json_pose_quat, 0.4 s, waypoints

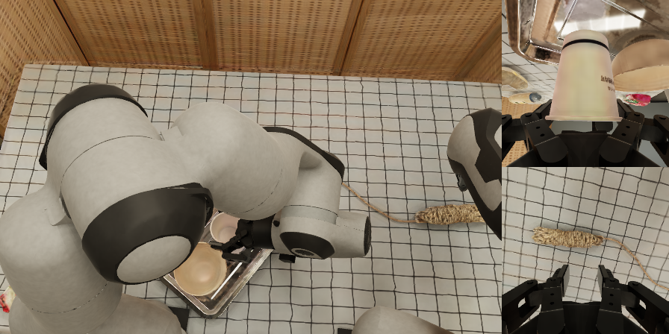R 346 -382 220, 0 0 -100, -25 97 0, 35. L 230 117 96, 8 85 -51, -100 9 -1, 68. Camera -5 20 1025, 38 4 -92, 12 -99 0
{"right": {"position": [0.346, -0.382, 0.220], "rotation": [0.001, -0.128, 0.992, 0.000], "gripper": 0.035}, "left": {"position": [0.230, 0.117, 0.096], "rotation": [0.366, -0.587, 0.642, 0.330], "gripper": 0.068}}

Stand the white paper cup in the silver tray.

{"right": {"rotation": [0.000, -0.128, 0.992, 0.001]}, "left": {"position": [0.236, 0.108, 0.081], "rotation": [0.371, -0.583, 0.642, 0.334]}}
